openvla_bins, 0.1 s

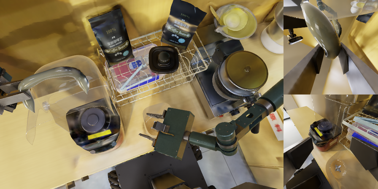R 20 112 749, -78 -12 62, 35 -90 26, 70. L -265 -11 469, 97 -20 -14, -8 -81 59, 26. Camera 1070, 0 -29 -96

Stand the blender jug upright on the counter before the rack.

128 128 128 128 128 128 224 130 132 127 132 127 128 74
